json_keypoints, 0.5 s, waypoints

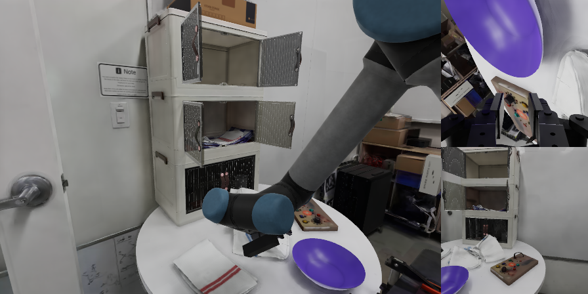R 489 20 136, -4 -83 -56, 63 41 -66, 22. Camera 130 501 538, 80 -55 -23, -57 -82 1
{"arm": {"points": [494.2, 119.2, 202.9, 475.9, 11.1, 149.8, 502.2, 28.3, 122.2]}}

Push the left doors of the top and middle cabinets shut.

{"arm": {"points": [497.3, 189.9, 279.5, 512.6, 69.4, 254.7, 537.5, 98.7, 205.9]}}
